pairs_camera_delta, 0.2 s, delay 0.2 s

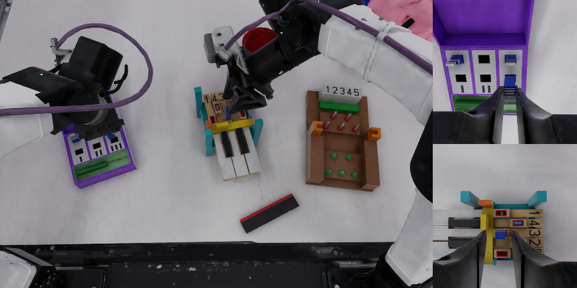R 24 -82 651, -77 42 48, -22 -88 42, 29. L -221 -33 679, -19 -5 98, 93 -34 16, 13. Camera 699, 1 -40 -92

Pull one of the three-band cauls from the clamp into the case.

R: position x=-2 y=+4 z=+13 rotation rx=+1.2 ry=-0.9 rz=+0.4 grip=-1 | L: position x=+1 y=+1 z=+3 rotation rx=-2.0 ry=+1.1 rz=+0.1 grip=-13
